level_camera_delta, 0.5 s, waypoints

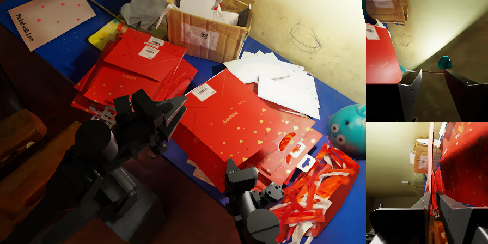R 109 707 213, -20 20 96, 13 98 -17, 6. L -3 564 290, 78 1 62, 0 -100 1, 39. Camera 875, 0 91 41, 100 0 0

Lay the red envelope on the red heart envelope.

R533398542514520509494 L500500500500500500501
